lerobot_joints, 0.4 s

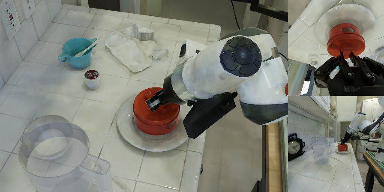R joints -44 -28 53 -163 -29 169 76, 452 6 102, 45 -37 -81, 62 79 -2, 26. Camera 370 564 732, 14 -66 -74, -98 -20 0
{"j1.pos": -43.6, "j2.pos": -28.1, "j3.pos": 53.0, "j4.pos": -163.5, "j5.pos": -28.5, "j6.pos": 169.3, "j7.pos": 75.5, "grip.pos": 29}

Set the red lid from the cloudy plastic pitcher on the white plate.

{"j1.pos": -44.3, "j2.pos": -28.5, "j3.pos": 52.7, "j4.pos": -164.7, "j5.pos": -30.6, "j6.pos": 171.8, "j7.pos": 77.4, "grip.pos": 0}
